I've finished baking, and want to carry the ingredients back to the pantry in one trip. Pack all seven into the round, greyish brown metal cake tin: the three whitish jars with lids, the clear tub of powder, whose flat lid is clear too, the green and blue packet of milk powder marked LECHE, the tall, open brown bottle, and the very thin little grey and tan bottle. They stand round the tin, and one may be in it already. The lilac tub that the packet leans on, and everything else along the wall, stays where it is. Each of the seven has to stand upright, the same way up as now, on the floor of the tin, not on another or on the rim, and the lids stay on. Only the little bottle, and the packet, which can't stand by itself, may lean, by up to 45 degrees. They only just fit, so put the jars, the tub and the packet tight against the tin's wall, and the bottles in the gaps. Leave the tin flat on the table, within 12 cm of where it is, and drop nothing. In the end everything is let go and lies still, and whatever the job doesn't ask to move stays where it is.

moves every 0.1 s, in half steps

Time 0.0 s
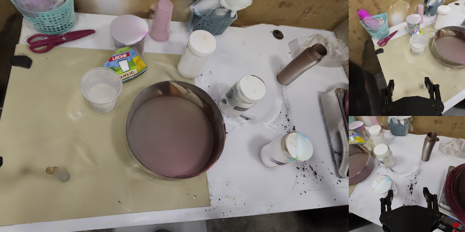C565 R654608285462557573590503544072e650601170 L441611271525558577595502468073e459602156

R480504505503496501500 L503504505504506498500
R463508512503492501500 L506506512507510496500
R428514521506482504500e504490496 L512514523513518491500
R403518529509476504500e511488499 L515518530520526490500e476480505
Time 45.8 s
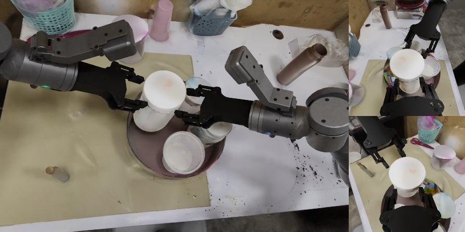C565 R527611300426557536544499590052e644612257 L507610304582556515517501401049e426578219

R485542479 L515562472496506497500
R486562485e543476487 L517580476496506497500
R487576484e541476488 L520588477496506496500
R488576486 L520584478497506495500
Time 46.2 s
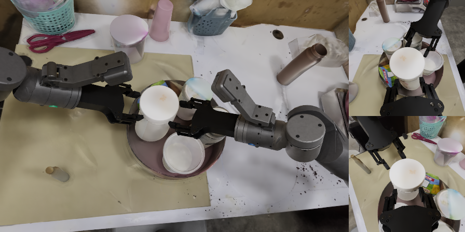C565 R527625299426556537544499590052e650609254 L507625302581556515517501402049e426579217

R485568479 L518576473497506495500
R482558473 L514566466497506495500
R480546474498498505500 L514552466497506495500
R480538474498498505500 L513544469497504495500
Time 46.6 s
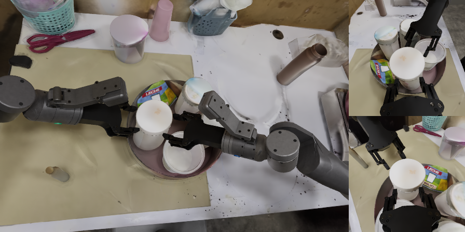C565 R526638296426557537544499590052e652611250 L506639299582556515517501402049e426581216

R484524481498498505500 L517530476498504496500
R485512488498498505500 L518520482498506496500
R493502495500498504514 L512508492499504498507e504516500
R500504496498498501500 L503508492497502499507
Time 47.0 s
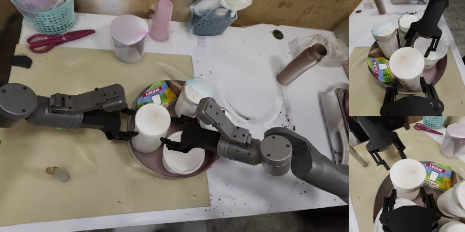C565 R525642295426556536544500590060e652611249 L505642299582556514517501401052e426583215

R507502492498498501496 L495506489497500499505
R513500491500500500494 L484502495
R512500492500500500494e507502487 L484500499
R504500496 L493500499
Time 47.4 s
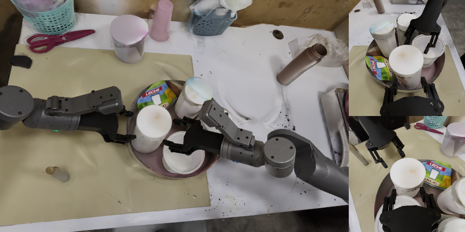C565 R527642294425556536544500590057e654611247 L504643298582556514517500401055e426582214

hold
hold
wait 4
R504482496 L493482499
R511464495 L487464500
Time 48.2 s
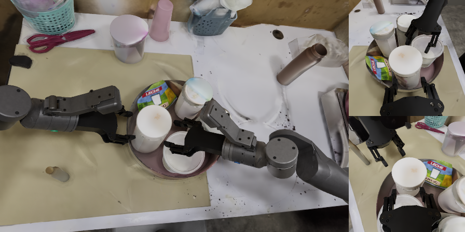C565 R527640293425556535543501590056e654610247 L503641297582556514517500401055e426581214

R514436506 L487442500
R517418516503502501500 L494430501
R531416547507506505500 L498452501
R547426570509508509500 L499480503
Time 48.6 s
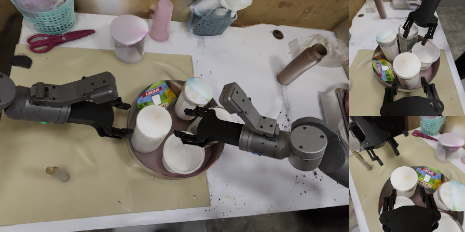C565 R532626297424554537544501590056e657607248 L502631297582556514517500401055e425577212

R562432587510510511500
R569432597508510512500
R581442602507512510500e536464482
R586450604509514509500e531470477
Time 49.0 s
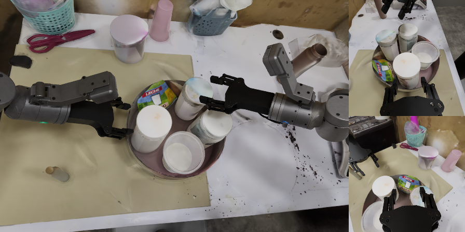C565 R545613315423546544549500587056e665598245 L502630297582556514517500401055e425577212

R594466598509514509500
R601476597509514509500
R606488594508514507505
R607494592505514506505
